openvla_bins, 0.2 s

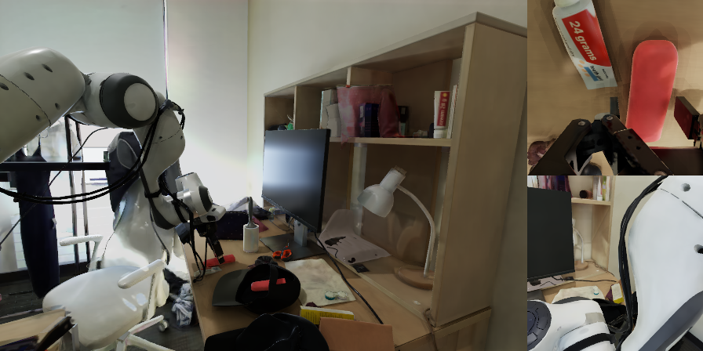R -170 314 980, 28 92 29, -44 -14 89, 56. Camera 483, 2 -99 -15

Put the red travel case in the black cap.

128 128 128 128 128 128 43
